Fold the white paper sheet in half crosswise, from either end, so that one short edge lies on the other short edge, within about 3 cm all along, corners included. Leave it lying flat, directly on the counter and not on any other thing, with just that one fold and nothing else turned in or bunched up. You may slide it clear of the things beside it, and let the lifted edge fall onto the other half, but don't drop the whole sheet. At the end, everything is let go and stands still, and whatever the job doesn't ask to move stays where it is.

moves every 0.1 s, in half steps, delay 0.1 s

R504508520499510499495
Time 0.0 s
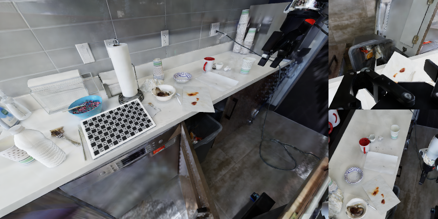C540 R598550363474596492412473461087e643465253

R509518540499520496495
R513528566498532494489
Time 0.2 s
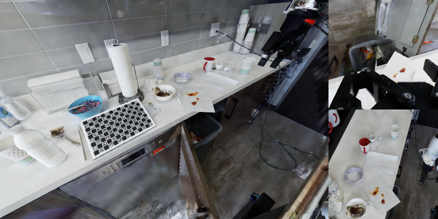C540 R598551364474596492411473464082e643465254

R517536586498540491493
R516532585496536493494
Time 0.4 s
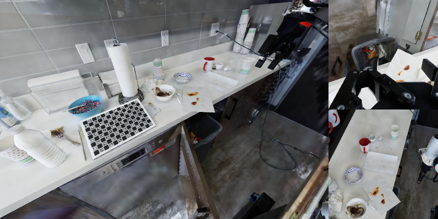C540 R598553367475596494408474469078e642464256

R516534590495538491493
R517534595495540491493
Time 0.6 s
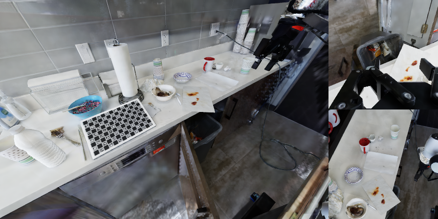C540 R600557373477597495405476480075e639464262

R515528586496536493493
R514532589496538493491
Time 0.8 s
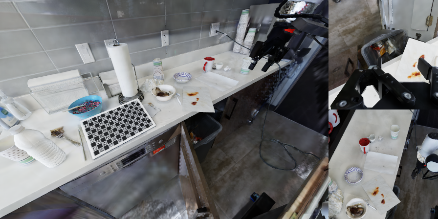C540 R601559379479598496403478489068e636464266

R516536593496542493492
R513532584498538494494
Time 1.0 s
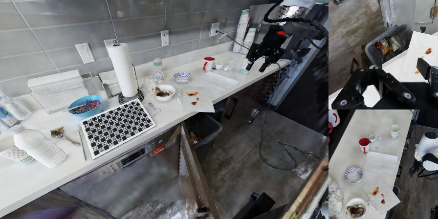C540 R602561383480598497402480496063e634465270

R513536587498540494493
R514540592498542494493
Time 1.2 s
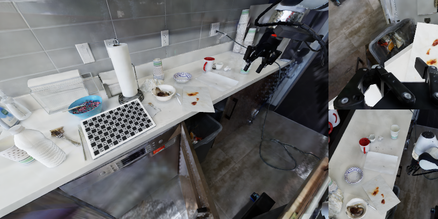C540 R603564388482598498402482505059e632466275

R512534583498538494495
R512540586498538494493
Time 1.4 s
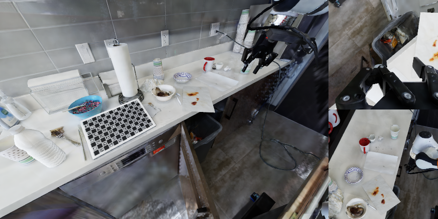C540 R605568395484599500403485517053e630467281

R512544589498542494492
R511540581496538496493
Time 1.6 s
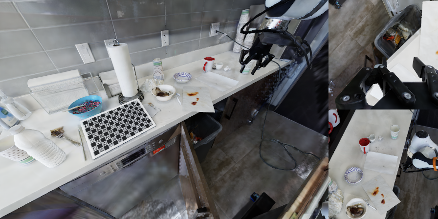C540 R605571399486599501404487526045e628469286

R511546584496540496493
R512550589498542494493
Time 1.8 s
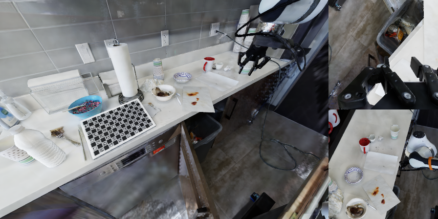C540 R606575404488599500407489535044e626471290

R512544580499538496494
R511550581498538494500
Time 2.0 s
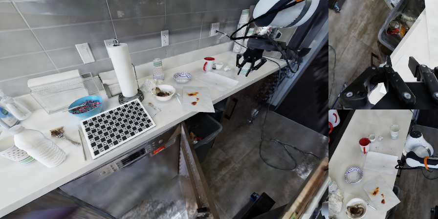C540 R607578409490600501410491544038e624473295

R511554581498542494500
R508548576499538496500
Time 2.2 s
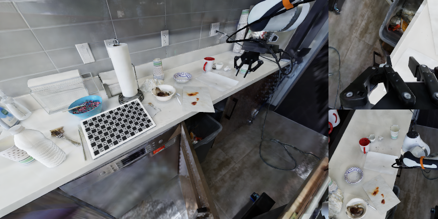C540 R608581412492600501413492550038e622475299

R510556577499540496500
R508560576498540494500
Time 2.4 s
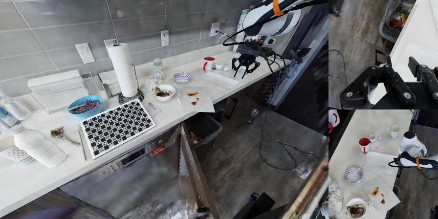C540 R609586418494600501420495559038e620479304

R509556570499538496500
R506554564499534496500
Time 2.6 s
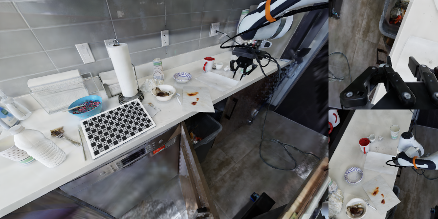C540 R610591422496600501426497567038e618483308

R505548557499530496500
R504540550499526499500
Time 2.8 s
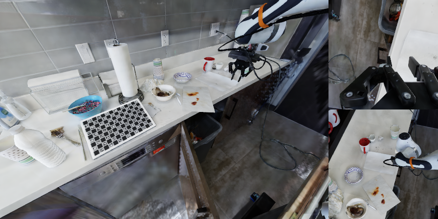C540 R611595425498600500431498572038e616486312

R502530541500522500500
R502524536500518500500
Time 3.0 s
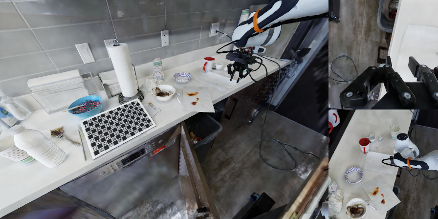C540 R611598427499600500434499575038e615489315

R501518528500516500500
R500516527500514500500
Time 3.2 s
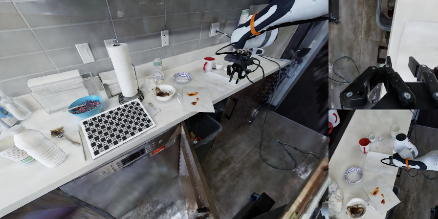C540 R611600429500600500437500578038e615491316

R500516524499514501500
R500514521499512501500
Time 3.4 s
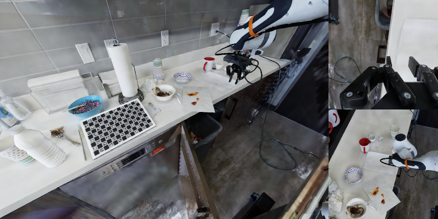C540 R611601430500600500439500579038e614492317

R500514518499510501500
R499514517499510501500
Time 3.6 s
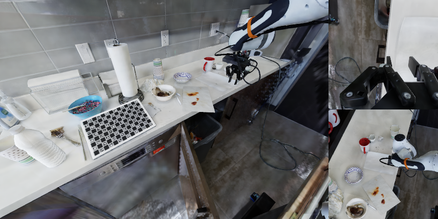C540 R611602431501600500440500580038e614493318

R499508514499508501500
R498504513500508503500
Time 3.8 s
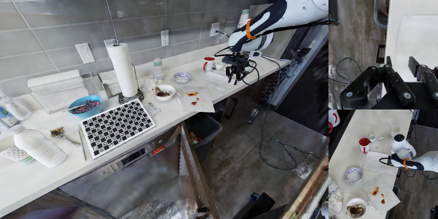C540 R611603431501600500441501581038e614494319

R498500510500506503500
R499498508
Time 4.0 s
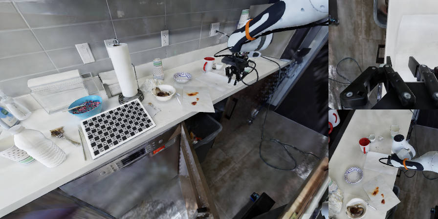C540 R611603431501600500442501581038e614494319

R499498508
R499498508
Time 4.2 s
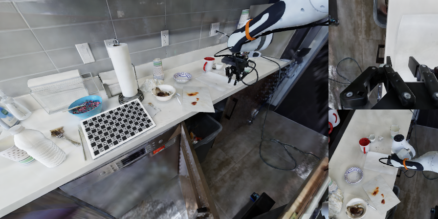C540 R611603432501600500442500582038e614494319

R498500507
hold
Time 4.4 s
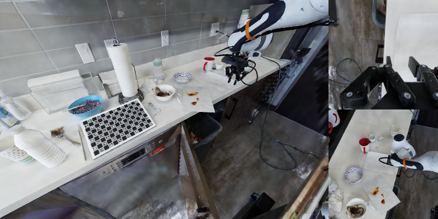C540 R611603432500600501443500582038e614495319

hold
hold
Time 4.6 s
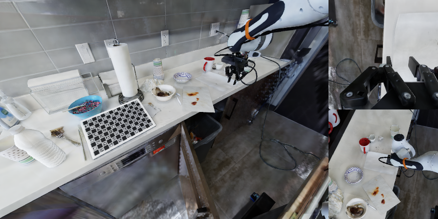C540 R611603433500600501444499583038e614495320

hold
hold
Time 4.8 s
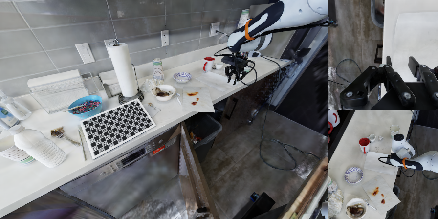C540 R611603433500600501444500583038e614495320

hold
hold
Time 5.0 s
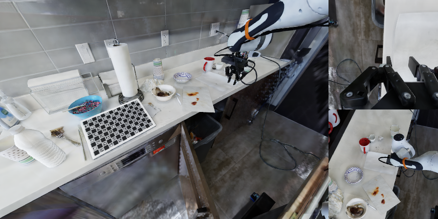C540 R611603433500600500444500583038e614495320

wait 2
R499502501
R497508505
R495512510500498500500
R495514512
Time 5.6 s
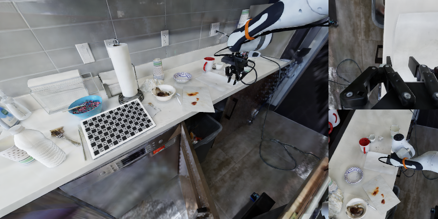C540 R611604433500600500444500583038e614496320

R496516511
R497518508
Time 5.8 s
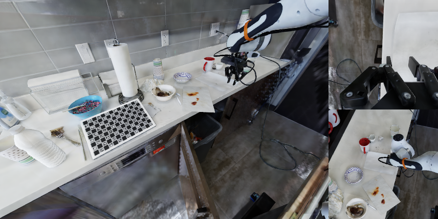C540 R611605433501600500444500583038e613497321

R497516505
R497518505
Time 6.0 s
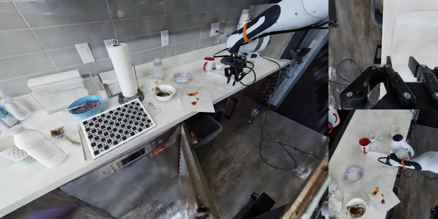C540 R611606434501600500444501583038e613497321

R497518505
R497516505
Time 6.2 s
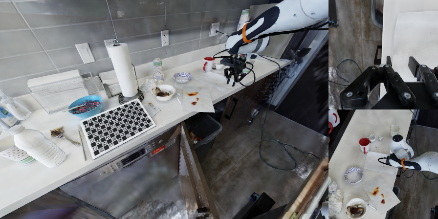C540 R611607433501600499444501583038e613498322

R498518507
R497518508
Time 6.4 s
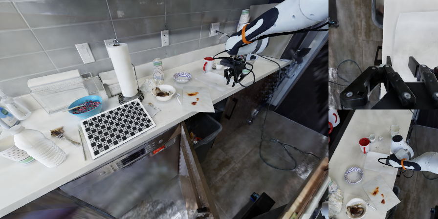C540 R611608433501600499444502583038e613499322

R498516510
R498518510
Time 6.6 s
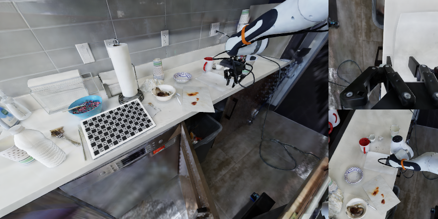C540 R611609433501600498444502583038e613499322

R496520511
R498518513504496502500
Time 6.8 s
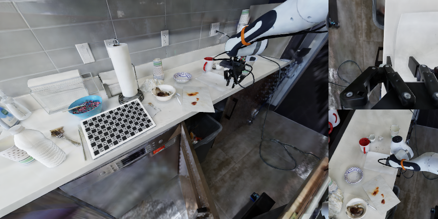C540 R611610433501600498444502583038e613499323

R498520513504496502500
R498520513506496500500
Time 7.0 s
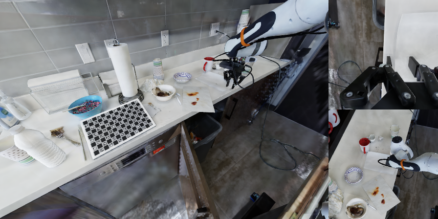C540 R611611433501600497444503583038e613500323

R499518514506496500500
R498522513506496500500
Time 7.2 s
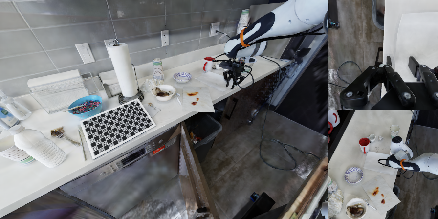C540 R611612433501600498444502583038e613500323

R499528511506496500500
R499530511506496500500
R499536511506496500500
R500500500500500500500
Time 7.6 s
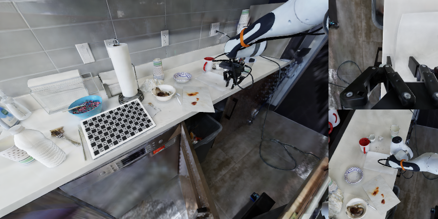C540 R611612433500600498444502583038e613500323

hold
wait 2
R500502500500500500462
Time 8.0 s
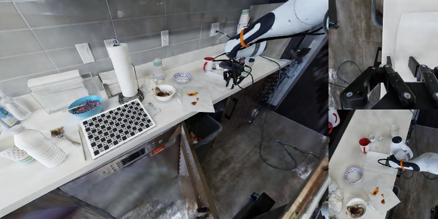C540 R611612433500600498444502583038e613500323

R500504500500500500462
R500504500500500500465
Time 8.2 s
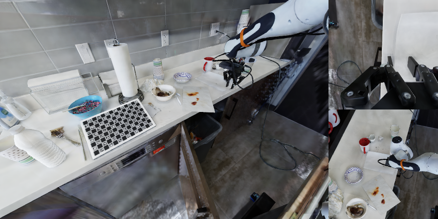C540 R611611433500600498444502583030e613500323

R501504499500500500475
R500506497500500500484
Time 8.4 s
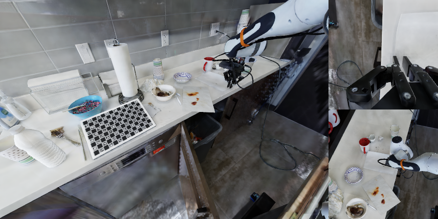C540 R611611433500600498444502583008e613500323

R500506497500500500491
R499504499500500500491
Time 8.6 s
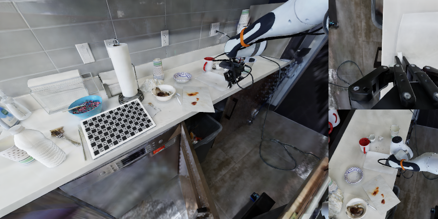C540 R611611433500600498444502583008e613500323

R499504499500500500491
R499504499
R499504499
R499504499
R499504499
R499504499
R499504499
R499504499
R499480499503498500491
R500456500503496500491
R500414503503496500491
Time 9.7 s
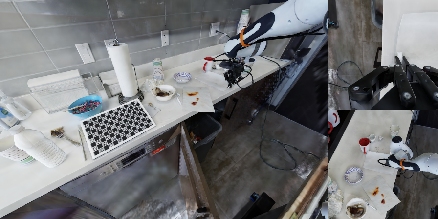C540 R611611433500600498444502583008e613500323

R500372506
R499340511
